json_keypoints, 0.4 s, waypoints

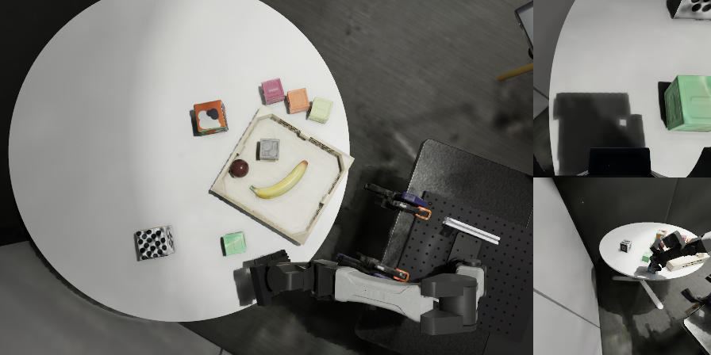R 481 186 34, 57 38 -73, 55 -83 0, 47. Camera 551 -2 1073, 3 -4 -100, -93 -36 -1
{"arm": {"points": [411.9, 140.6, 120.9, 462.1, 214.3, 33.8, 499.3, 158.2, 33.8]}}

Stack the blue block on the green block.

{"arm": {"points": [413.7, 133.8, 200.0, 479.1, 189.8, 115.6, 492.2, 169.9, 115.9]}}
